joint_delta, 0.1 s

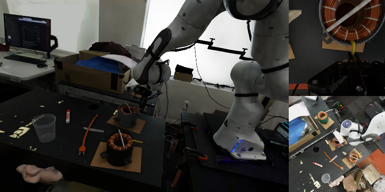R joints 32 31 -43 -137 48 152 130, 452 -147 117, 0 0 -100, -5 -100 0, 6. Camera 406 577 572, 6 -90 -44, -98 -14 16

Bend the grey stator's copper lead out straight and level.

R520503485502496492556520
